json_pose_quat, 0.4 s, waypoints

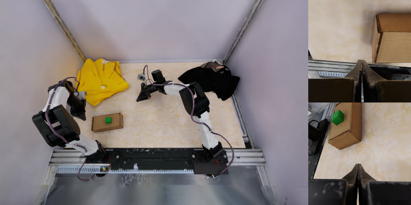R 342 110 88, -30 94 -18, 79 14 -59, 0. L 212 428 99, -3 1 -100, 17 -99 -1, 0. Camera -111 -19 855, 49 3 -87, 0 -100 -3
{"right": {"position": [0.342, 0.110, 0.088], "rotation": [0.611, -0.626, -0.444, -0.194], "gripper": 0.000}, "left": {"position": [0.212, 0.428, 0.099], "rotation": [0.005, -0.996, -0.084, 0.014], "gripper": 0.000}}

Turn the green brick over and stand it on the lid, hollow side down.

{"done": true}
